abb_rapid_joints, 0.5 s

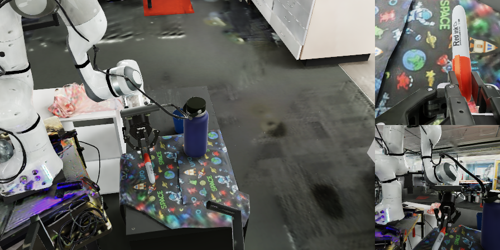R joints -14 8 7 -153 -68 131 -21, 331 -173 63, -16 -68 -72, -96 26 -3, 20. Camera 32 -977 952, 38 65 -66, 86 -51 -1
MoveAbsJ [-14.1,8.3,6.9,-153.0,-67.7,130.9,-21.2], vmax, fine, tool0;
g_MoveTo 19.9;

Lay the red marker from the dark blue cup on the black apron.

MoveAbsJ [-14.5,10.8,6.2,-152.3,-69.2,130.7,-21.5], vmax, fine, tool0;
g_MoveTo 0.2;
